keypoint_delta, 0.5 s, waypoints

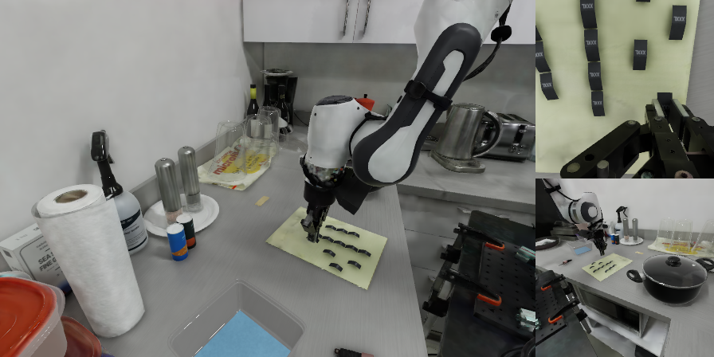R 120 438 514, -2 100 2, -56 0 -83, 12. Camera 495, 1 47 88, 100 -1 0

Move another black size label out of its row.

R497527488498499486511499507
